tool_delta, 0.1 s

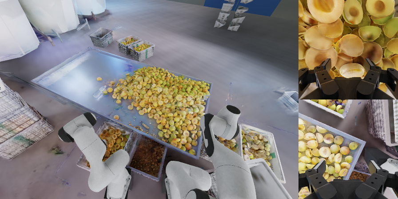R 455 828 363, -1 100 0, -5 0 -100, 85. L -467 1342 376, 7 99 -8, 48 -10 -87, 67. Camera 1545, 2 76 64, 100 -2 0

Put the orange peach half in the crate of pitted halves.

R500500500 L503500490500500500501
